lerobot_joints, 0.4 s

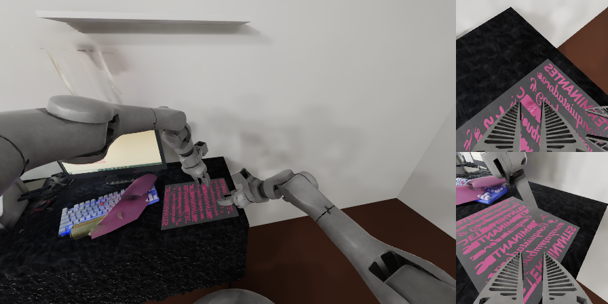R joints -48 -20 -31 -94 7 -48 33, 478 48 19, 46 61 -64, 80 -60 0, 39. L joints -18 22 111 -49 -100 51 -4, 562 142 37, 32 -17 -93, -46 -89 0, 38. Base. Camera -118 24 608, 86 0 -51, 0 -100 0
{"right_j1.pos": -47.8, "right_j2.pos": -19.5, "right_j3.pos": -30.8, "right_j4.pos": -93.6, "right_j5.pos": 6.8, "right_j6.pos": -48.5, "right_j7.pos": 33.4, "right_grip.pos": 33, "left_j1.pos": -18.3, "left_j2.pos": 21.9, "left_j3.pos": 111.3, "left_j4.pos": -48.7, "left_j5.pos": -99.9, "left_j6.pos": 51.2, "left_j7.pos": -3.7, "left_grip.pos": 32, "forward.pos": 0.0, "left.pos": 0.0, "turn_left.pos": 0.0}

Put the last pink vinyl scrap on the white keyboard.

{"right_j1.pos": -47.8, "right_j2.pos": -19.5, "right_j3.pos": -30.8, "right_j4.pos": -93.6, "right_j5.pos": 6.8, "right_j6.pos": -48.5, "right_j7.pos": 33.4, "right_grip.pos": 33, "left_j1.pos": -16.4, "left_j2.pos": 19.9, "left_j3.pos": 111.9, "left_j4.pos": -45.3, "left_j5.pos": -98.7, "left_j6.pos": 49.9, "left_j7.pos": -5.6, "left_grip.pos": 33, "forward.pos": -0.2, "left.pos": 0.1, "turn_left.pos": 0.0}
